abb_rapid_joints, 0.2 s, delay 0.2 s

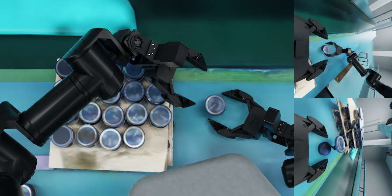R joints 3 -21 9 -58 -2 -28 53, 363 -153 12, 46 79 -40, 86 -50 -1, 88. L joints -40 28 -54 -96 8 23 -69, 372 -86 220, -27 -75 -60, -94 35 -2, 87. Camera 149 56 1178, 20 0 -98, -1 -100 0
T_ROB_R: MoveAbsJ [3.0,-20.6,9.1,-58.4,-2.4,-28.4,52.5], vmax, fine, tool0;
T_ROB_R: g_MoveTo 87.9;
T_ROB_L: MoveAbsJ [-40.4,27.7,-53.9,-95.6,8.3,22.9,-68.9], vmax, fine, tool0;
T_ROB_L: g_MoveTo 86.6;

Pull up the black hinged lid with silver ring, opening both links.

T_ROB_R: MoveAbsJ [6.8,-23.4,7.2,-62.8,-4.9,-27.7,54.2], vmax, fine, tool0;
T_ROB_R: g_MoveTo 87.8;
T_ROB_L: g_MoveTo 85.8;
